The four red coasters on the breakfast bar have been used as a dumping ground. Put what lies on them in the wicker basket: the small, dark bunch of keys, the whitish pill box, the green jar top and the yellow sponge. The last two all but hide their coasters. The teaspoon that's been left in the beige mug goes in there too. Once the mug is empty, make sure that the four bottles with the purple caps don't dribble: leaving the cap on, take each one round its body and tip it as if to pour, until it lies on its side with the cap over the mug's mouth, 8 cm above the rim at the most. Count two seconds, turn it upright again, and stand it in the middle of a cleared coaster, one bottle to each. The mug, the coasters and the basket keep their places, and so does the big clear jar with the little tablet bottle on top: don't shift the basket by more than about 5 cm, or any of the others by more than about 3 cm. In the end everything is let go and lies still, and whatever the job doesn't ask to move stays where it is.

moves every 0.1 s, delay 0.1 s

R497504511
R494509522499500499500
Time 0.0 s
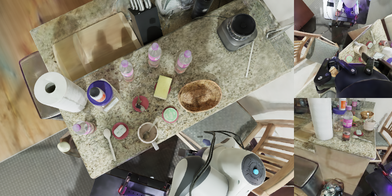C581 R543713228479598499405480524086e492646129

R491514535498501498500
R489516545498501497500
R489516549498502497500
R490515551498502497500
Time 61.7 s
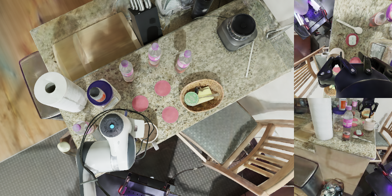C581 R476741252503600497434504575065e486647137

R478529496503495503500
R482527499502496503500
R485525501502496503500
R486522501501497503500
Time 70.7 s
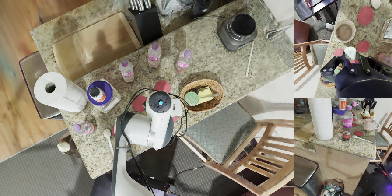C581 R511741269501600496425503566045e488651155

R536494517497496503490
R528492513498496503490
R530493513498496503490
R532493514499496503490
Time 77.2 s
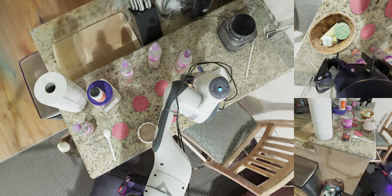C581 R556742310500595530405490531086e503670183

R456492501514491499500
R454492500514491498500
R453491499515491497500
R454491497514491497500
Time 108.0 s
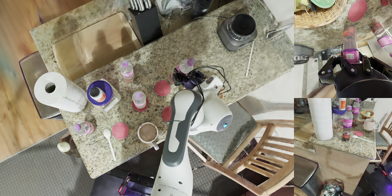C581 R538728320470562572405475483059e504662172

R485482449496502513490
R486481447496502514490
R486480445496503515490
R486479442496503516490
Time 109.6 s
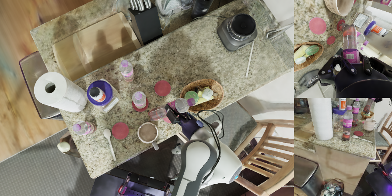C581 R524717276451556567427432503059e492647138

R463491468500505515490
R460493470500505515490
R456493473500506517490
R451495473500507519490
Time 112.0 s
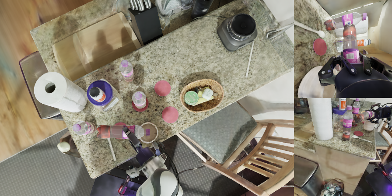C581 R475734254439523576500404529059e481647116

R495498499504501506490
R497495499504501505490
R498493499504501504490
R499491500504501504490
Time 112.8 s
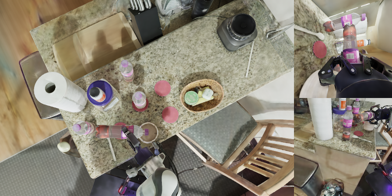C581 R474735254438520576504404528059e482647118

R500498498
R499499498
R499498499
R499498499
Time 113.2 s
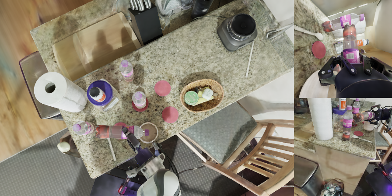C581 R474734254438517577506404526059e483647118

hold
hold
hold
hold
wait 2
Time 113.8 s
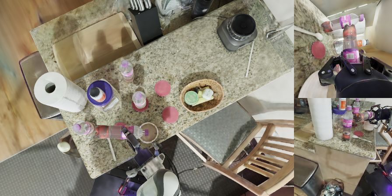C581 R474734254438516577506403525059e483647118

hold
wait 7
R501497498499500495490
R501494495498500491490
R501490491498499486490
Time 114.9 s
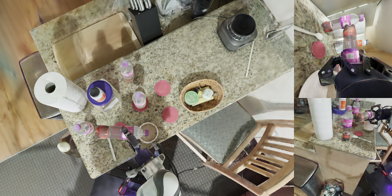C581 R474734253439517577505403525059e482647116

R500486488498499482490
R501485487498499479490
R503486487498499477490
R503488488498499475490
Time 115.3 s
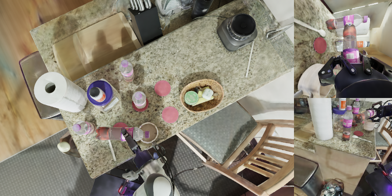C581 R475731252442527577491404527059e479648109

R503490490498499474490
R501492492498499473490
R499493495498499473490
R496493498498499472490
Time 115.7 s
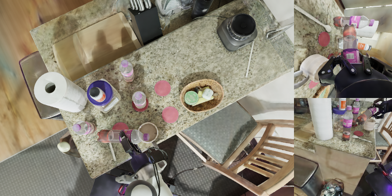C581 R475728249452544576464411528059e474652098

R493493500498500472490
R491493504499500472490
R489493506499500473490
R489494509500499473490
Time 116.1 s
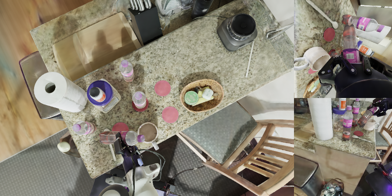C581 R473727247466557575441425530059e469656093

R489495511500499473490
R491498513500499472490
R492499515500499472490
R494501516500500472490
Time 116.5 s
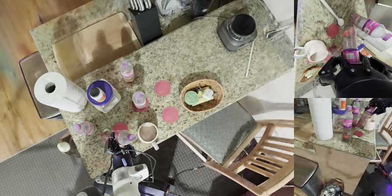C581 R469726248481564575423444529059e464658092

R495502517500500472490
R496503517501499473490
R497503517501499473490
R498503516501499473490
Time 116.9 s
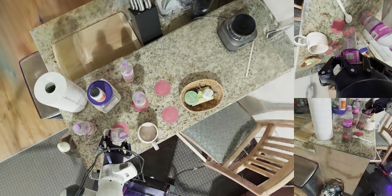C581 R468727250497566575411464529059e456659094

R498503516501499473490
R498504514501499476490
R498505513500499479490
R499503511500499485490
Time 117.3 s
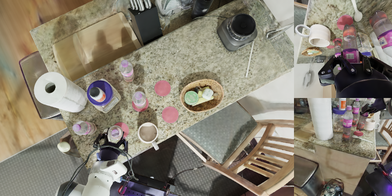C581 R467730253515564576405489528059e445664097

R499502510500499491490
R498502510501499494490
R498504509500499496490e494498513
R497508509500499497490
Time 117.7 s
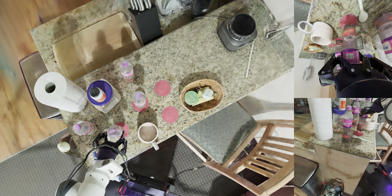C581 R467732253521562576404498528059e439668097

R498510508
R498509508
R497507508
R497505508
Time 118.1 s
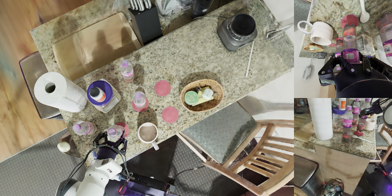C581 R468733254522561576404500528059e439668099

R497504508
R497503507
R497503507
R496502507
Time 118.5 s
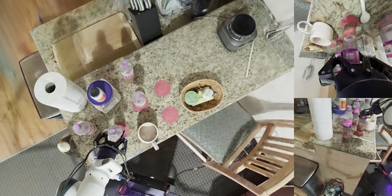C581 R468734254522561576404500528059e439667099

R496501506
R496499506
R498498504
R499498502
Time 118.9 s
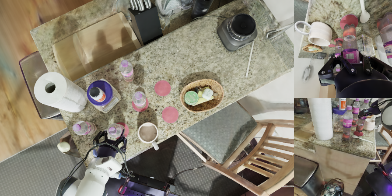C581 R467735255522562576404500528059e439666101

hold
hold
hold
hold
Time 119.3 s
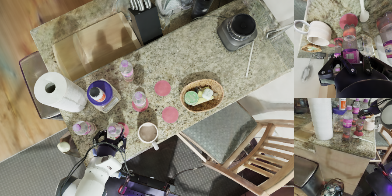C581 R467735256521562576404500527059e439666102

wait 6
R501504498
R500508498
R500511498
R500511498
R500513498
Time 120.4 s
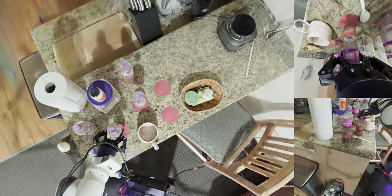C581 R467735256521561576404500527059e439665102

R500514499
R500513499
R500513499
R501512500
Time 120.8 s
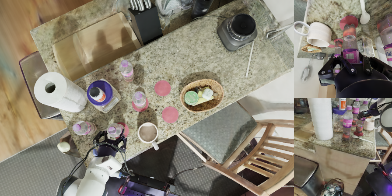C581 R467737256521561576404500527059e440664104

R501510500
R501508500
R500507500
R500506499
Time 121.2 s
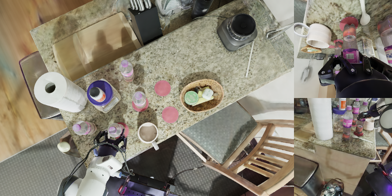C581 R467739256521562576404500527059e441663105

R500505499
R501503499
R501501500500500500527
R501501500500500500527
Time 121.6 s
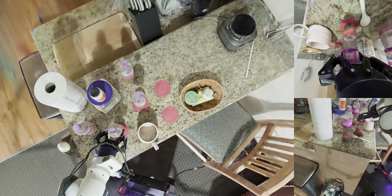C581 R467740255521562576404500527059e441663106

R500500500500500500527
R500501500499500500521e497503499
R499502499499500500513
R499502500499500500505
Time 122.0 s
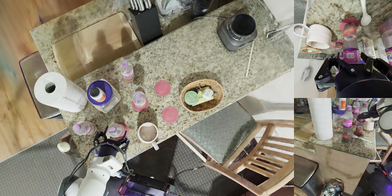C581 R467740256522561576404500527084e441663106

R498501500
hold
hold
hold
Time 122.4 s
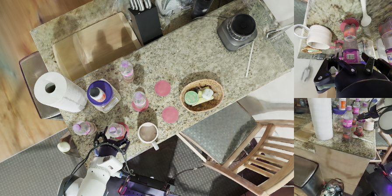C581 R467740255522561576404500527086e441663106

hold
hold
hold
hold
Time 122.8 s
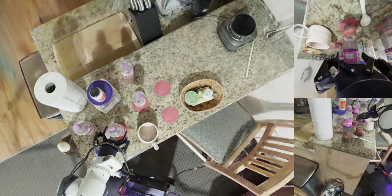C581 R467740256521562576404500527086e441663106

hold
hold
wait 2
R498494491
R495487483
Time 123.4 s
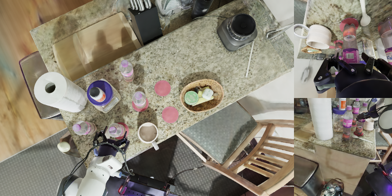C581 R467740255522562576404500527086e440664105

R493478474
R491471466
R492464462502499500500
R495459460502498500500
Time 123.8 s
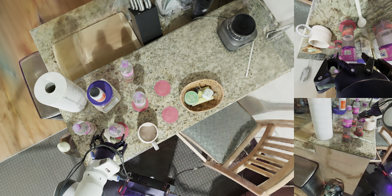C581 R464735251520563575403501526086e438670096

R502449471500493501500
R508442481497489502500
R513441499495483503500
R515443515492478504500
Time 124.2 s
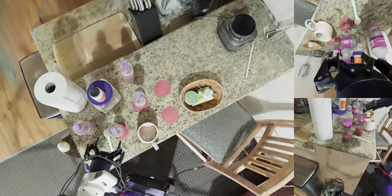C581 R462722245516563576402500520086e439679081

R516453532491475504500
R516462546490474505500
R515478555491475505500
R514490560491477505500
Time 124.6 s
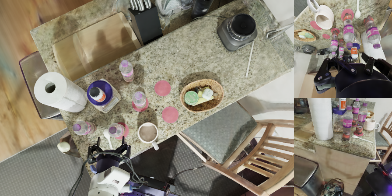C581 R468701249496567574400499496086e450668086

R511498558492479505500
R510504557493481504500
R510507557495481504500
R511508557495481503500
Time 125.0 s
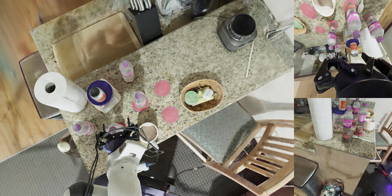C581 R471697261481570569403495478086e461655101

R508510544496486503500
R510512545497487503500
R510514546497487502500
R511515550497485503500
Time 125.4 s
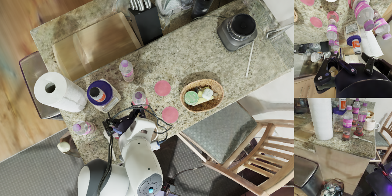C581 R475696274469570564407493463086e471648116

R509515541497488502500
R512517544498488503500
R514519547499487503500
R516520551499486503500
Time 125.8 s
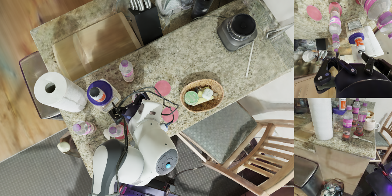C581 R478696285459570559414492450086e479647131

R513519542499489503500
R514521545499489503500
R515523546500487503500
R518523550501485504500
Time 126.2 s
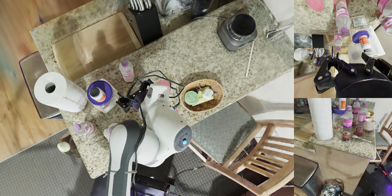C581 R481697294452568555420491441086e486647142

R516522541500489503500
R518526544500487504500
R517529545501485504500
R516530544501485504500
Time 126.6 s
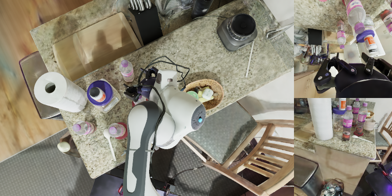C581 R486699305443565550430492429086e494652157

R518537546502482505500
R517544546503479505500
R514551541504477505500
R512558537505476505500
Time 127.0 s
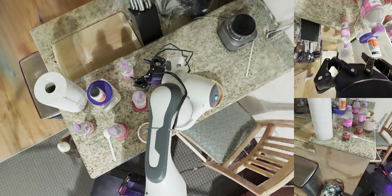C581 R489702313433561543442493419086e502660169

R506564528505475505500
R501565522504476504500e524584562
R499555517502482503500e514570549
R495552513501486501500
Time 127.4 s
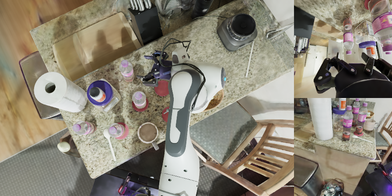C581 R492714319419552527467497406086e513678186

R490549510500488500500
R487547507499489498500
R487546506499491498500
R487545506498493497500
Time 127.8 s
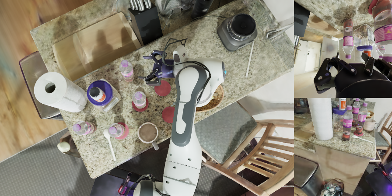C581 R492719320414548519479501402086e516689193

R487543506497495497500
R487541505496496496500
R487540504496497496500
R487539504496497496500
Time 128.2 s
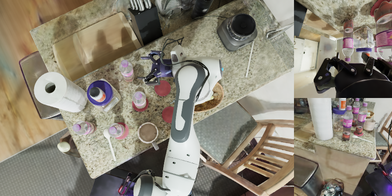C581 R490723321413547516484503401086e515694196

R487539503496497496500
R488538503496498496500
R490536503495499496500
R491535503495499496500
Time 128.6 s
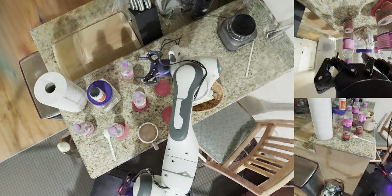C581 R488724321413547514486503401086e515696197

R492534503495500496500
R493534503495500496500
R492534503495500496500
R493530503496500497500
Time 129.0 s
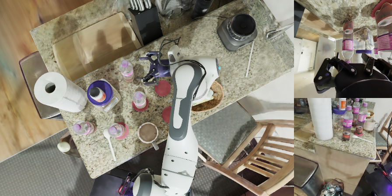C581 R488725321413547514486503401086e515696197

R495521504497501498500
R499510504
R502501502
R503496501
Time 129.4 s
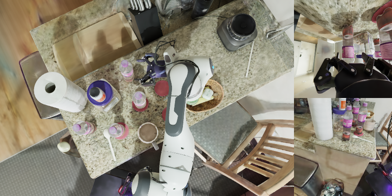C581 R485734321414549511487500401086e514699199

R503495500
R501496499
R500497498
R500499498
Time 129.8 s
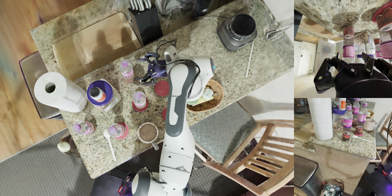C581 R486733322414550512486500401086e514699199

R500499498
R500500498
R500500498
R500500498
R500500498
R500500498
R500500498
R500500498
R490506499
R481511501
R482510502
R478511504
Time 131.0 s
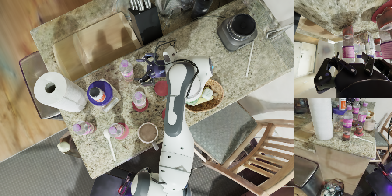C581 R484735321414550512486498401086e513698198

R478509504
R479509504
R482507504
R485505504503499501500
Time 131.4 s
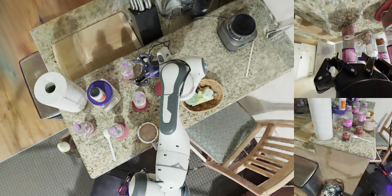C581 R479738322415551511486497401086e511696198

R487503504503499501500
R488503504503500502500
R488502505503500502500
R487502505503500502500
